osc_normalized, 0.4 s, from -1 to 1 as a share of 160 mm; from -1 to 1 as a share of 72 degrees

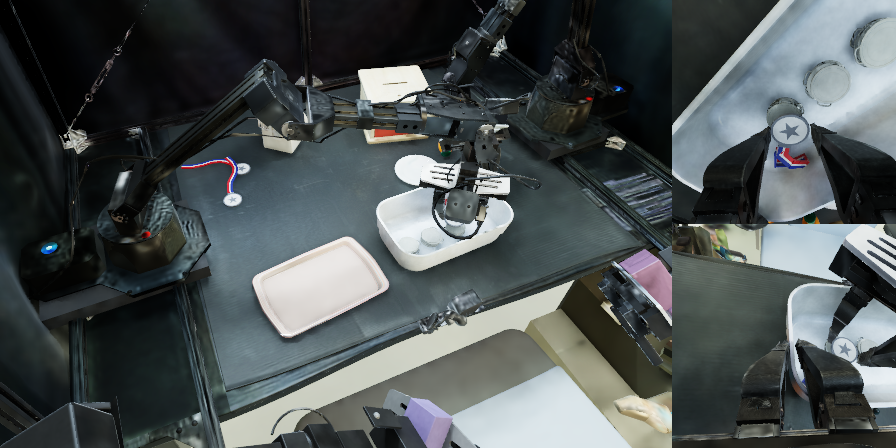R -144 -167 72, -86 8 -51, -3 98 20, 5. L -166 -82 38, 1 0 -100, 62 78 1, 38. Camera -635 377 680, 62 -28 -73, -41 -91 0

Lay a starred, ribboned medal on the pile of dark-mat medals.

[0.000, 0.000, 0.000, 0.000, 0.000, 0.000, 0.97, -0.002, -0.003, -0.008, -0.002, 0.001, 0.000, 0.21]
